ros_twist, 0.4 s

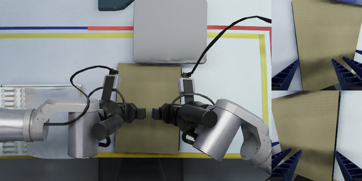R 239 -110 50, 15 29 -95, -5 -95 -30, 91. L 244 20 51, 13 -29 -95, -3 -96 29, 91. Camera 288 -23 848, 2 2 -100, 0 -100 -2

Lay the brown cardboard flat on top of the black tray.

right_twist: {linear: {x: 0.001, y: -0.002, z: -0.009}, angular: {x: 0.00, y: 0.00, z: 0.00}}
right_gripper: {position: 0.090}
left_twist: {linear: {x: 0.000, y: 0.000, z: -0.011}, angular: {x: 0.00, y: 0.00, z: 0.00}}
left_gripper: {position: 0.090}
